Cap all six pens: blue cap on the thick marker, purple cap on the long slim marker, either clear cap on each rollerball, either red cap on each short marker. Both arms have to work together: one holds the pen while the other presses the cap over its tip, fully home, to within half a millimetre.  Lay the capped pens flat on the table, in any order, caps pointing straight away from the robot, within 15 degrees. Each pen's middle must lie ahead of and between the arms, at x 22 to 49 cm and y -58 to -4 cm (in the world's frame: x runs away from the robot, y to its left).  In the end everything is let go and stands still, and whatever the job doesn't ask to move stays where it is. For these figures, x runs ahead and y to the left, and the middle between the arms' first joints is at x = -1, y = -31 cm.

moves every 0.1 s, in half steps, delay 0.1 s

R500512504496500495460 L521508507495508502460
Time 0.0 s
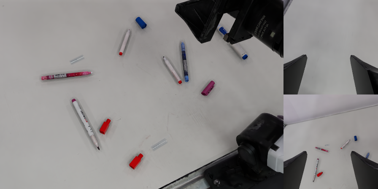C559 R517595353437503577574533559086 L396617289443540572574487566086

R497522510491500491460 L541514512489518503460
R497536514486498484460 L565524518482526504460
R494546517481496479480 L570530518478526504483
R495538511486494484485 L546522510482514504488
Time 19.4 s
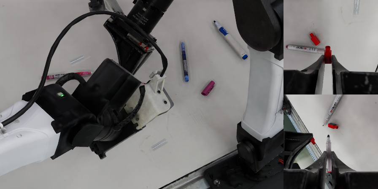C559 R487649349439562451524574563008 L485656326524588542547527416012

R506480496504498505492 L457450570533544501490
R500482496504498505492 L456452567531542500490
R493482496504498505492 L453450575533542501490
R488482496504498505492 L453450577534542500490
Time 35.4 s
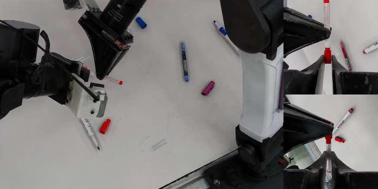C559 R474646348439562451523573565008 L470646353560561552475576440012

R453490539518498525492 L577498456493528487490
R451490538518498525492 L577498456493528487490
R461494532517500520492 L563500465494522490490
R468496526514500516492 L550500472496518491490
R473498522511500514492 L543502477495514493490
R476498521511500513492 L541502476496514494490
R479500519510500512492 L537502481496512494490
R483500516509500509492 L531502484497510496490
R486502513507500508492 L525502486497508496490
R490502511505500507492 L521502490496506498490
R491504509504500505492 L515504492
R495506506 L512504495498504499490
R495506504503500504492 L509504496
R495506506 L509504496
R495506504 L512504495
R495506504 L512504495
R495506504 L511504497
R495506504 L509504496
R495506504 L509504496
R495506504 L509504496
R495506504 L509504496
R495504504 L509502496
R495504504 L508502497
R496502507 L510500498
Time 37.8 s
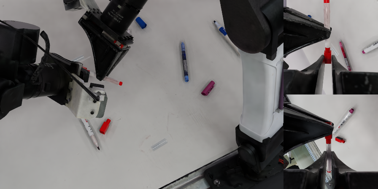C559 R474646348438561451522573564008 L470646353560561552475576439012

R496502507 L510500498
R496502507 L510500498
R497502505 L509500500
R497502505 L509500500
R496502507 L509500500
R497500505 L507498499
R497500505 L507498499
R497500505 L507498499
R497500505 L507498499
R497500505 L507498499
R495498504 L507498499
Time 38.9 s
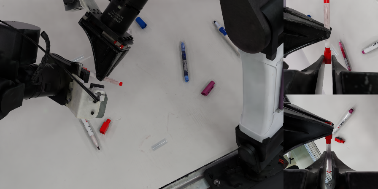C559 R474647348438562451522573564008 L470647353560561552475575439012

R495498504 L505498498
R499498502 L491482486500502500524
R502498501500500500492 L477470475500502500524
L465456464496496500521
R516496481489500490492 L423454467492480507500
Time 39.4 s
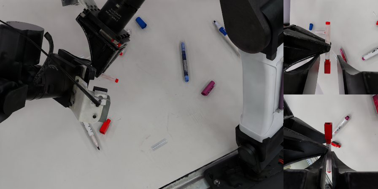C559 R472647351435561455518570569008 L475644350566558547474577441034

R511498470489508481492 L407468466481466511500
R504500462490514475492 L401492465470456514500
R487502455499526468492 L402516459459444515500
R477504445503532463492 L403526452453436516500
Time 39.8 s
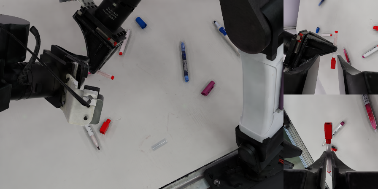C559 R469648353434563460520566572008 L474634344569556545477576440034

R467508442508540459492 L409534440451430517500
R462512451509546457492 L417538430451428520500
R461522457509550455492 L422548424453428521500
R462526465512552455492 L421560417452428523500
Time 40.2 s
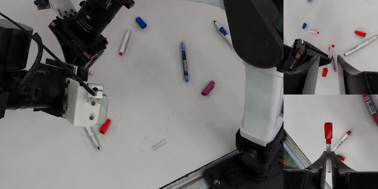C559 R458648346436573475534556576008 L475634335564563543488564424034

R479522476508544463492 L413564437460434525500
R472522484509544464492 L414576435459434526500
R470536484509546462492 L417576435461434527500
R479540485507540461492 L417570444467438526500
